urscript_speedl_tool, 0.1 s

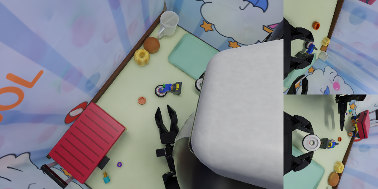R 296 778 211, -77 63 -9, -12 0 99, 67. L 104 776 97, -20 8 98, 82 -53 21, 43. Camera 871, 0 98 21, 100 0 0

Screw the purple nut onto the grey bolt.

speedl(in_tool([0.000, 0.000, 0.000, 0.00, 0.00, 0.00]), a=5) # right
rq_move(112) # right
speedl(in_tool([0.007, -0.025, -0.059, -0.14, -0.24, 0.66]), a=5) # left
rq_move(136) # left
